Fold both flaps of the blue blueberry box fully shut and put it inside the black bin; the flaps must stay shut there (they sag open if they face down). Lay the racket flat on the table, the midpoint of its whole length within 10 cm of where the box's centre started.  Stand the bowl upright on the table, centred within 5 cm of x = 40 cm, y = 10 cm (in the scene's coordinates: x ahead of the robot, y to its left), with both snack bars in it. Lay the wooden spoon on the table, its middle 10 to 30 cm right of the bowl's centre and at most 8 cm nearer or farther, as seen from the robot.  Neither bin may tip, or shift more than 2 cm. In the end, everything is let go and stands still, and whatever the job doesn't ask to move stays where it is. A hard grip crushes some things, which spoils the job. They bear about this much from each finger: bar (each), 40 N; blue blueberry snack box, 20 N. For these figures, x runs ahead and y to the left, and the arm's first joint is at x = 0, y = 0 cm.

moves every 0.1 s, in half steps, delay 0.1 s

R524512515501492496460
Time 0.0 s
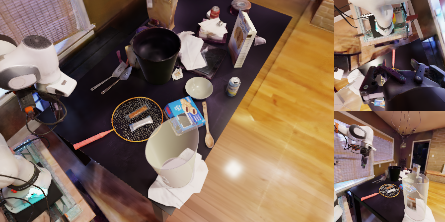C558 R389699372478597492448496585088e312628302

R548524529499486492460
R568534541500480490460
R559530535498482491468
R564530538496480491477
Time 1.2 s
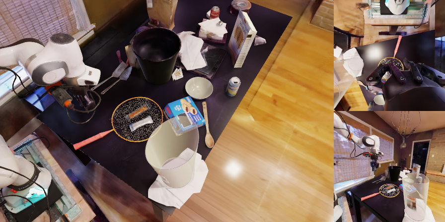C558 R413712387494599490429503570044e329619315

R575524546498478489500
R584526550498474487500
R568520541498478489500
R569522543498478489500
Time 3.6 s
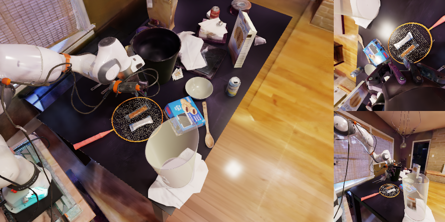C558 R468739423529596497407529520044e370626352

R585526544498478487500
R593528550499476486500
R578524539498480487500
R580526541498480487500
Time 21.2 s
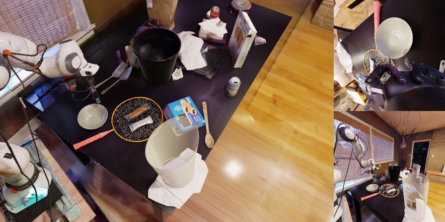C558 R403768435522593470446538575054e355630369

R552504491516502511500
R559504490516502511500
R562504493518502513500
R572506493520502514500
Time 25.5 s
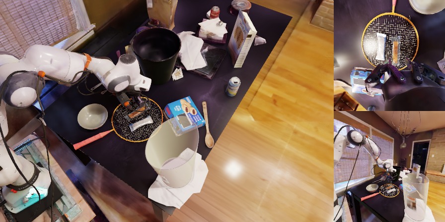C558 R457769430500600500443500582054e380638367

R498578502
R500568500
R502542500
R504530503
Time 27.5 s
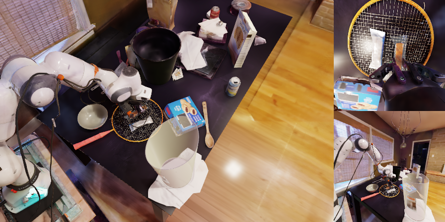C558 R457790430501600500440500580027e386648374

R500500500500500502473
R498500500500500502473
hold
hold
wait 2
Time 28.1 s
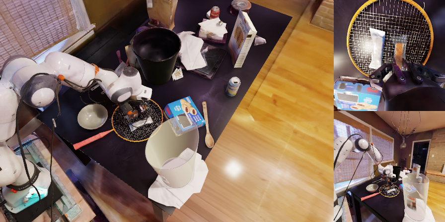C558 R457790430500600500440500580027e387648374

hold
hold
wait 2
R486458497
R474418495
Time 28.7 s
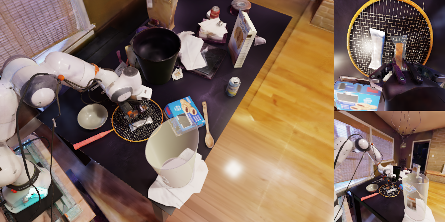C558 R456790430500600500440500580026e386647374

R451384491
R427362487
R405384476499502496490
R390416468497506495490
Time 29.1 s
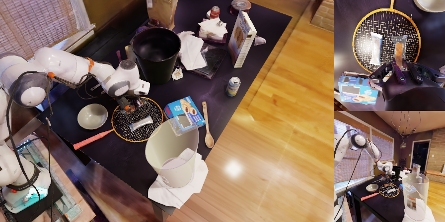C558 R452777432498600501439498579026e382641370

R386448459495506495490
R412470459495506495490
R418482460497506493490
R421486463499508492490
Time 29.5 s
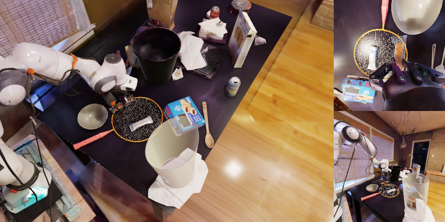C558 R437770430497600500440498580026e373632364

R411488465499508492490
R428486471499506492490
R423484474501506492490
R419484475501508492490
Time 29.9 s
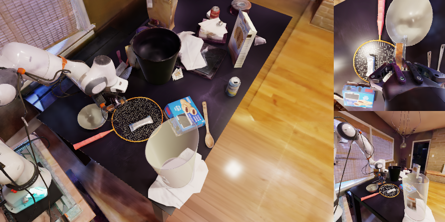C558 R427770428496600499441499581026e368629361

R407484473501508492490
R425486476502506490490
R421484477502506490490
R417484477503506492490
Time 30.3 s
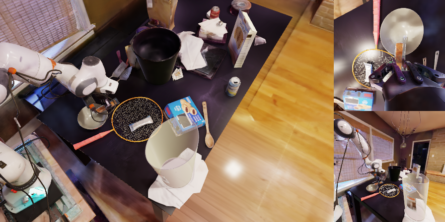C558 R414770426497600498443500582026e363626357

R407486475503508492490
R425486478503506492490
R427500478503506492490
R433512479503506492490
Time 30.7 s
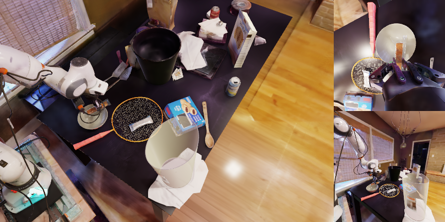C558 R403770424497600498445500583026e359624354

R437518480503506492490
R456528484503504492490
R474530489503504492490
R491532492503504492490
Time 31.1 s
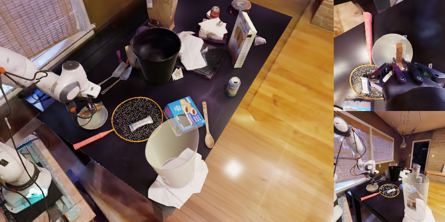C558 R394773422497600498446500584026e357623354

R497532495503504494490
R498530498503502494490
R498522500503502494490
R500518500503502494490
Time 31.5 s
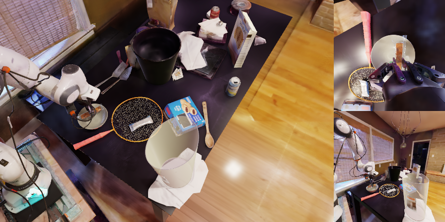C558 R393778421498600498446500584026e358624356

R500518502503502494490
R500518502503502494490
R500520502503502494490
R500514502503502494490
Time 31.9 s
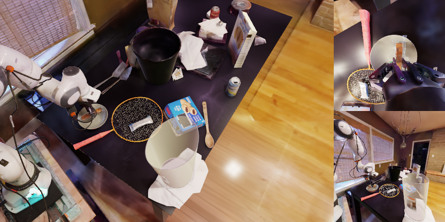C558 R393780421498600498446501584026e359625358

R499510504505502495490
R499504504505502495514
R499502504505502497514
R499500504503502496514
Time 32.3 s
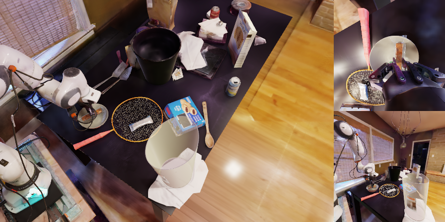C558 R393782421498600498446501584029e360626360

R499500504503502496508
hold
hold
hold
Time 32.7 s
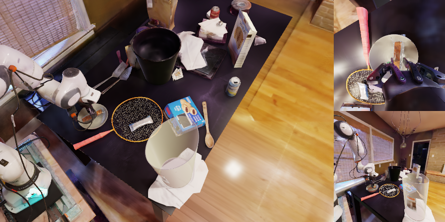C558 R393782421499600499447500585040e360626360

hold
hold
hold
hold
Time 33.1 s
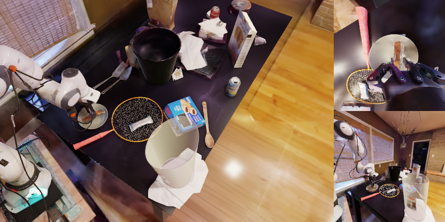C558 R393782421500600500447500585040e360626360

hold
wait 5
R502468498
R502436498
R521412494500502500525
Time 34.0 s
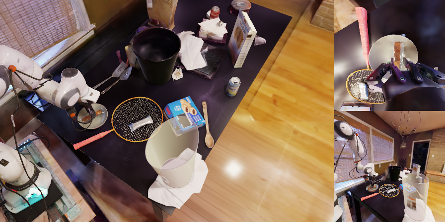C558 R393782422500600500447500585040e359626360

R543396490500502500525
R570416482500502500523
R589444478500502500514
R596472477498500502506
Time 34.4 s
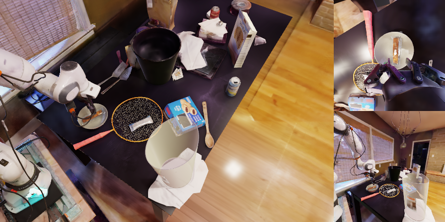C558 R397771422501600501449500586059e356622351

R602492478
R603500482495500503500
R600504488
R603508491497500504500
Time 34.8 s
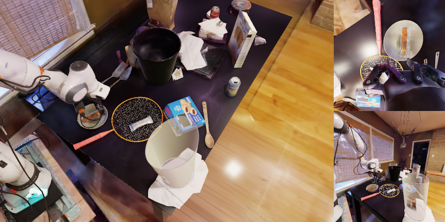C558 R412767418502600501451500587065e359622349

R603510491
R601510492
R601510492499500506500
R603510494
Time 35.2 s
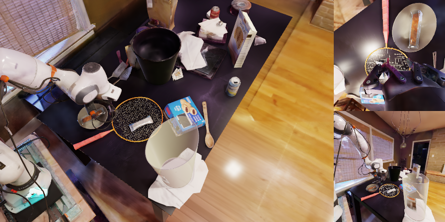C558 R424767416502600500452501587065e363624352

R601508494499502506500
R603510494
R601510494
R596510495499500506500
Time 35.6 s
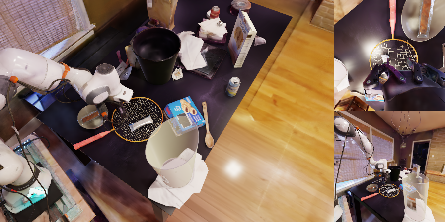C558 R439767413503600500454501589065e369627355

R574510497
R563510499
R553510502
R551508501501500506500
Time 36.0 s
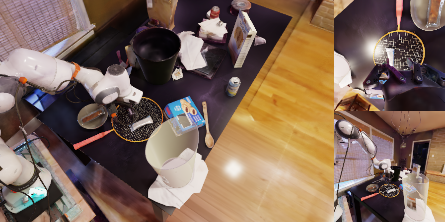C558 R449768412503600499455502589065e373629357

R547506500501500506500
R541506499501500506500
R537506499503498507500
R533506500503498507500
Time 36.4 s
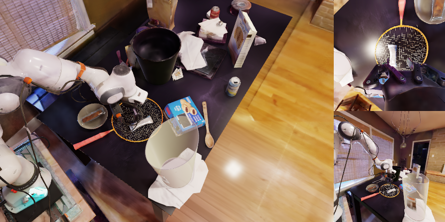C558 R455768412503600499456502590065e376631359

R531506500501498506500
R529506499501498504500
R526506501501498504500
R520506500501496506500
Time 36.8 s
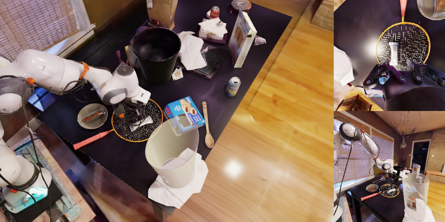C558 R458768411502600499456502590065e377632359

R516506501501496506500
R514504501503496507500
R512504500503498507500
R510504500503498507500
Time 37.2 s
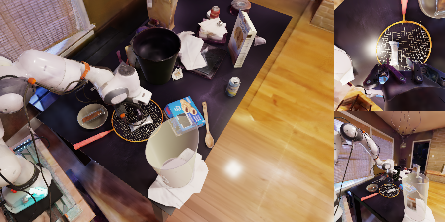C558 R459768411502600499456502590065e378633360

R510504502501498504500
R510504502
R506504503
R502502502
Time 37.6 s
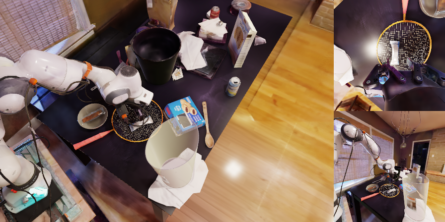C558 R460768411501600499455501590065e379633360

hold
hold
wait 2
R498526500502498500500
R496554499
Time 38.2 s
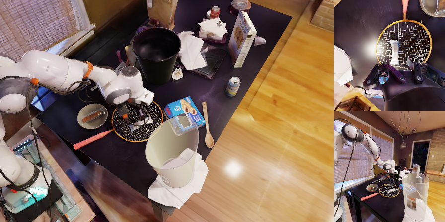C558 R461769411500600499455501589065e379634361

R498574498
R502580498
R504574499500498498500
R506550501
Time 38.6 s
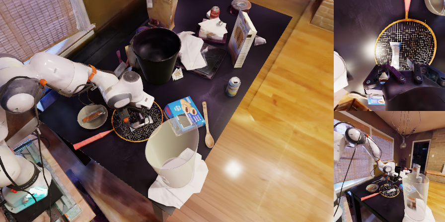C558 R460778411498600499454500589065e383637363

R509536504
R511528506
R511524506
R509520504
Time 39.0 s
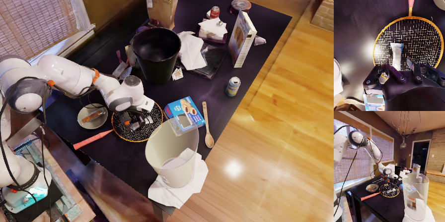C558 R459784410498600499454500589065e385640365

R509520504
R508520503
R508522503
R508522503
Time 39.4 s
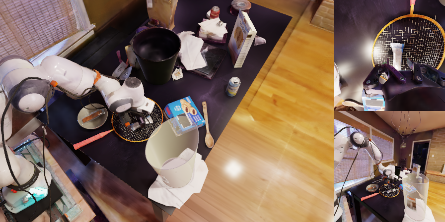C558 R459787410498600499454500589065e387642366

R508520503
R509514504
R509510504
R509506504503498494460
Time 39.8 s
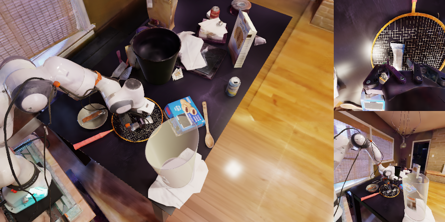C558 R459789410498600499454500589065e388643367

R508504503503498494460
R508502503503500494460
R506502503503500496460
R502502500501500496460
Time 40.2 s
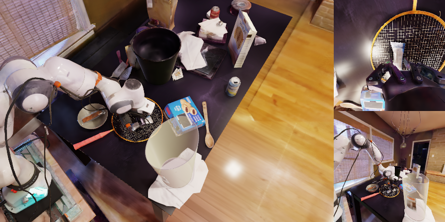C558 R460789411499600499453500588045e388644367

R500502500500500498464
R498502500500500498466
R498502498500500500466
R496502497500500500466
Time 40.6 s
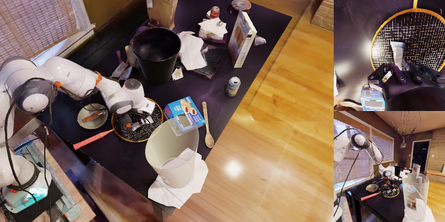C558 R461789411500600500453500588034e388643367

R496502497
R496502497
R496502497
R496502497
R496502497
R496502497
R496502497
R496502497
R496502497
R496502497
R496502497
R496502497
R486462499
R474422499
R451388499
R429364497
R406378493
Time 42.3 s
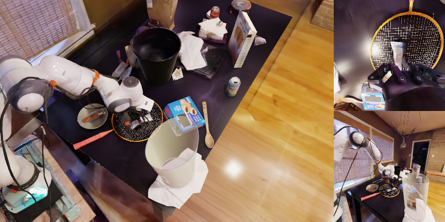C558 R460785412501600501453499588034e386641366

R393404486494500501490
R388432481494498501490
R386458479494498501490
R388472479494500501490
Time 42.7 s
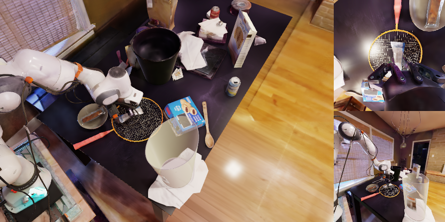C558 R446771415500600502451498587034e374630359

R391478482
R424480484
R425480488498500498490
R421478489
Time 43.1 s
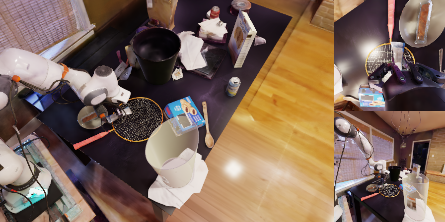C558 R431770414499600501450499587034e368626355

R408480493498500498490
R428480493
R424478494498500498490
R422478494
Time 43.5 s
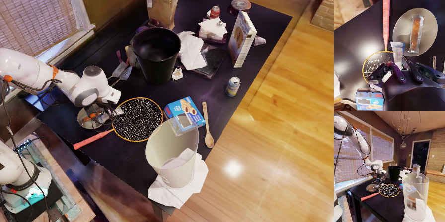C558 R420770414499600500449499586034e363624352

R409480496499500496490
R430480495
R426488494498500498490
R430494493
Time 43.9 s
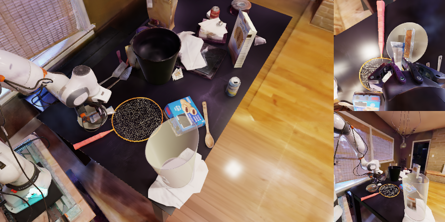C558 R410770415499600500448499585034e359622350

R430498493498500498490
R446496494
R467504494
R485512495
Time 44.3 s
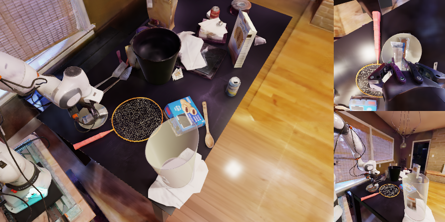C558 R399772415499600500446499584034e357621349

R495516495
R496520497
R498522500
R500516502
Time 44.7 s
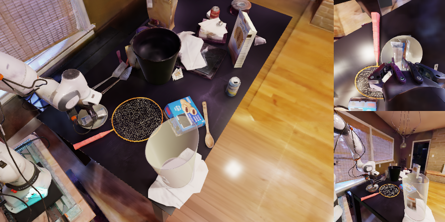C558 R398775414499600501446499584034e357622350

R500514502
R499514504
R499514504
R499516504
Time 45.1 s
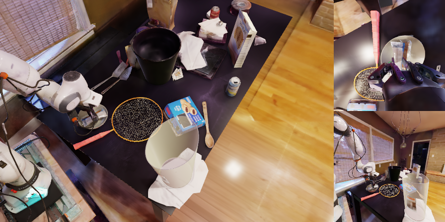C558 R398778413499600501446499584034e358623352

R499510504
R499510504
R499510504498502498514
R499508504498502498513
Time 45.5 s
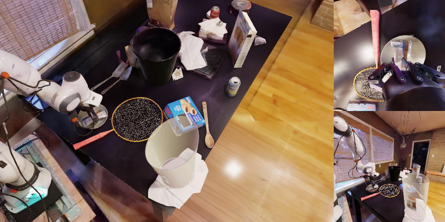C558 R398778414500600501446499584034e359623353

R499508504498502500513
R499508504496502499509
R499502504
R501498506
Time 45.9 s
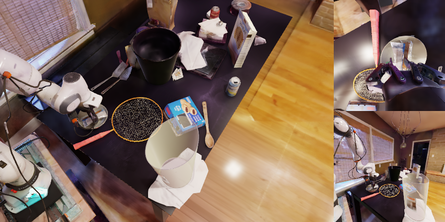C558 R397779413500600500447499584047e359624354

R501500504
hold
hold
R503500496
